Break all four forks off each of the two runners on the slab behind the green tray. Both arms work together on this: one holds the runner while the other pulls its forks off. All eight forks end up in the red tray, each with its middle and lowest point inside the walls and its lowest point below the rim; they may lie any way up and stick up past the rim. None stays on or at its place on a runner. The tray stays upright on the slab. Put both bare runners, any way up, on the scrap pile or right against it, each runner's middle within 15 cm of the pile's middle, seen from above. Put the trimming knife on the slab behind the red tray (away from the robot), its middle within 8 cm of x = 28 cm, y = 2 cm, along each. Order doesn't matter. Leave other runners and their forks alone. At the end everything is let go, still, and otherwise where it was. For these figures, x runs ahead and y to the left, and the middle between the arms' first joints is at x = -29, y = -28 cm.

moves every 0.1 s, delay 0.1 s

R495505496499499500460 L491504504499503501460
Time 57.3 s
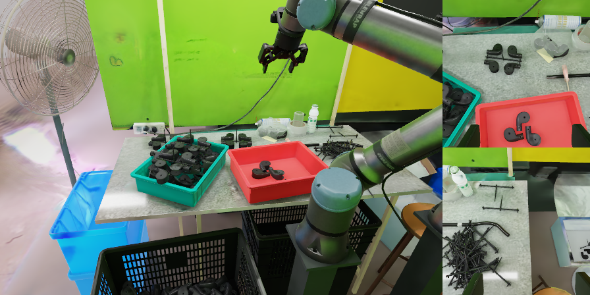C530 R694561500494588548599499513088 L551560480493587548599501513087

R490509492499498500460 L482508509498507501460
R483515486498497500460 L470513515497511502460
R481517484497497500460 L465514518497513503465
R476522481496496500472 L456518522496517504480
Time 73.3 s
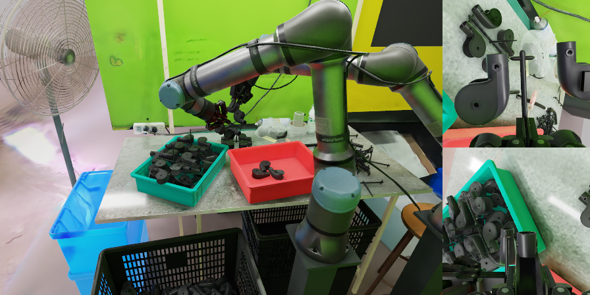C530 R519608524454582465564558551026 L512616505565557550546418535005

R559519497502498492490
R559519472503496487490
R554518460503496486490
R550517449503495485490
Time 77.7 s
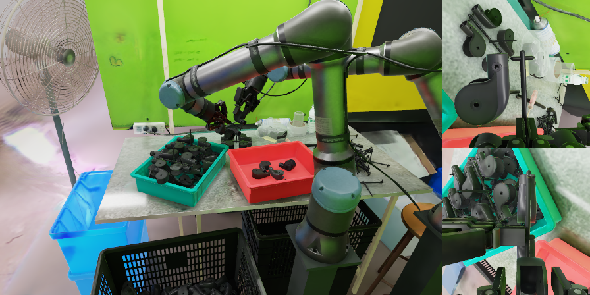C530 R522608502455581462562559551048 L512616505565557550546418535005

hold
hold
R500501500500501500460
R499503500500501500460
R499503500501501500460
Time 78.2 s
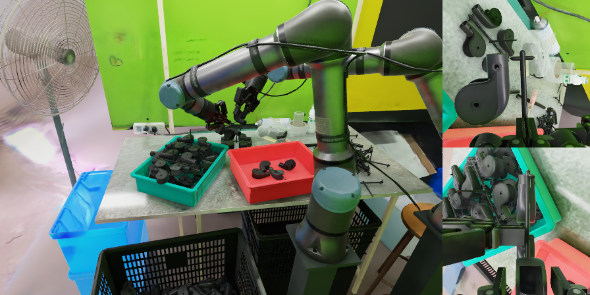C530 R522609502455581462563559551039 L512616505565557550546418535005

R499500500501500500470
R505496499500500500474
R510490498500500500474
R520490503500500500474
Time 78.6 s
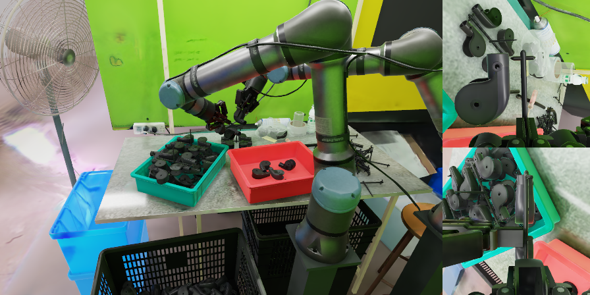C530 R522609502455581463563559551026 L512616505565557550546418535005

R526493509
R535503520
R539509526
R549518516499502495490 L500500501514513511495
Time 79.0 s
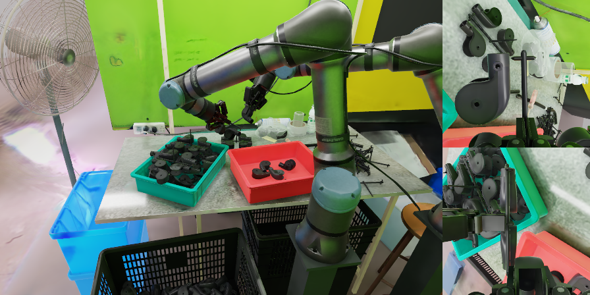C530 R532608507455581463563558551026 L512616505565557550546418535005

R555522500498503489490 L500500500529526523495
R554523474497505482490 L500500500539535531495
R548522459497506479490 L500500500539534531495
R543521447496507477490 L500500500539534530495
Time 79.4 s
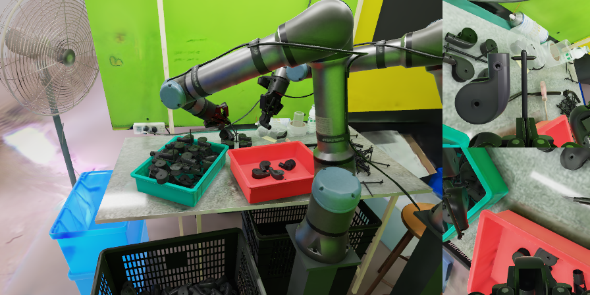C530 R552617504467586462574549546026 L512616505565558550571431488005

R543521447496507477490 L500500500539535531495
R542521447496507477490 L500500499538535531495
R542521447497507477490 L500500500538534531495
R537531453497506479490 L500500500539534530495
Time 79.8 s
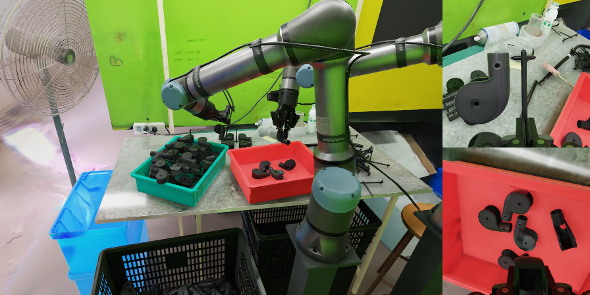C530 R567625484490591459589526537026 L512616505565558550570481431005

R533540458497505481490 L500501500539535530495
R520548473498503489490 L500501499539535531495
R511550484499501496490 L500501499538535531495
R503545495 L500501500539535531495
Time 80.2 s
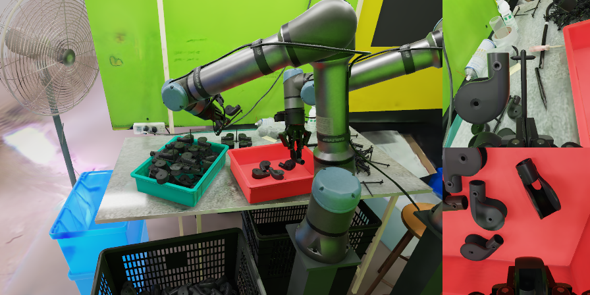C530 R578640471506590457595509531026 L512616505565558550528543414005

R501539496 L500500500538535530495
R500528498 L500500500539534530495
R500522498 L499501500538534530495
R500511499 L499501500524522519495
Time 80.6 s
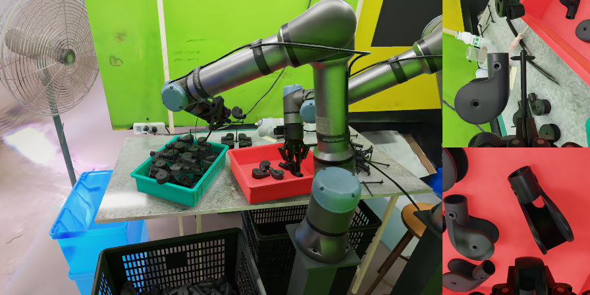C530 R578653470505590457595509531026 L513615505564558550470580448005

R500505499 L500501500509509508495
hold
hold
hold
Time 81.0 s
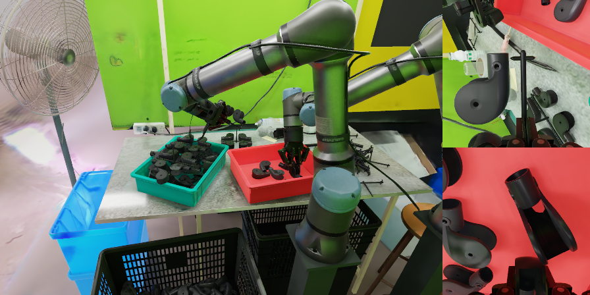C530 R578655470505590456595509531026 L512616505564558550454581465005

hold
R500499501500500500522
R500498501500500500522
R499490505500500500522
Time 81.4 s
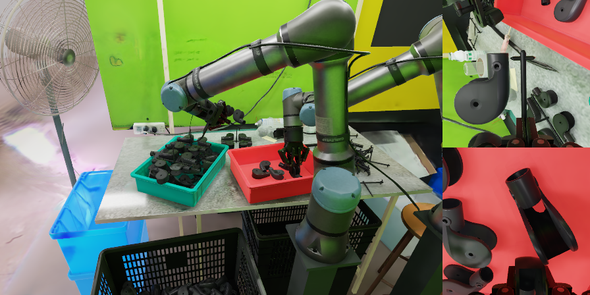C530 R578655469506590456595509531030 L512616505564558550454581465005

R498482509501500500514
R499468513
R501461513
R497451518500499503500
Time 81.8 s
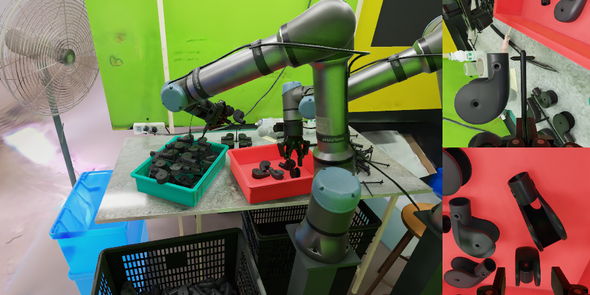C530 R578648472506590457595509531048 L512616505564558550454582465005

R493447522501499505500
R478451535502498510500
R467459545503497513500
R458468553503496516500
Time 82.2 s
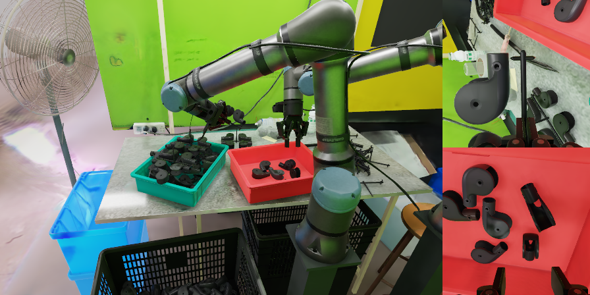C530 R573630482499591458593516533048 L512616505564558550454582465005

R457471553503495517500
R456472553503495517500
R456472553503495517500
R457472553503496517500
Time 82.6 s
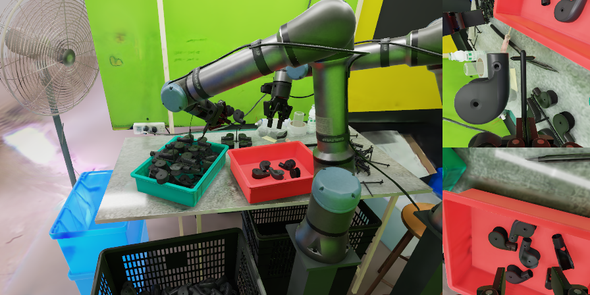C530 R557619502482591462585534540048 L512616505564558550454582465005

R457473553503496517500
R455472552503496517500
R454472551503496517500
R450470528502497513500
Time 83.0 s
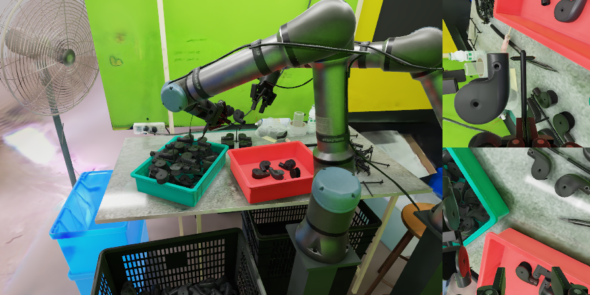C530 R540608521464586464574550546048 L512616505564558550454582465005

R445469507502498509500
R448481481501499504500
R454495472
R467515473
